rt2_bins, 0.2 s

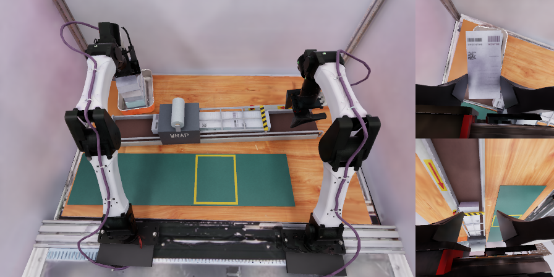R 411 -255 148, -1 -10 -99, -100 -8 2, 85. L 551 385 197, 62 23 -75, 33 -95 -2, 79. Camera -111 20 855, 50 4 -86, 5 -100 -2

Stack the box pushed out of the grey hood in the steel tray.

0 128 128 128 128 128 128 0 131 130 127 128 129 124 56
